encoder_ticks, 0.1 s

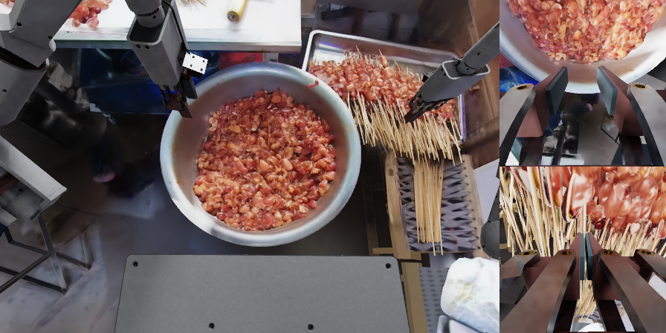R joints 137 -84 -79 -63 -4 109 -24, 577 -407 350, 2 0 -100, 18 -98 1, 2. L joints -135 -92 141 -97 -39 123 32, 504 138 528, 1 0 -100, -99 14 -1, 36. Camera 215 9 953, 35 2 -94, 0 -100 -2
3609,1088,1152,1334,1997,3286,1775,2,512,1004,3650,944,1602,3445,2416,36

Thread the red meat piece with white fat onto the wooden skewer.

3603,1087,1154,1346,1998,3269,1777,0,513,1008,3651,943,1602,3445,2419,36
